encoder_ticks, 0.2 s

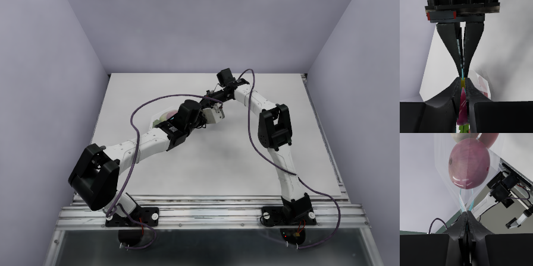R joints 24 145 127 -45 -69 70, 412 63 151, -24 92 -32, -59 -40 -71, 2. L joints -41 90 59 0 -16 45, 385 66 172, 81 -34 -49, -59 -38 -71, 7. Camera -117 43 856, 50 0 -86, -1 -100 0
2317,3701,3497,1536,1264,2847,2,1578,3067,2725,2044,1863,2564,7

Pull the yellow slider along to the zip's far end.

2301,3707,3508,1540,1285,2841,0,1583,3038,2704,2002,1828,2569,0
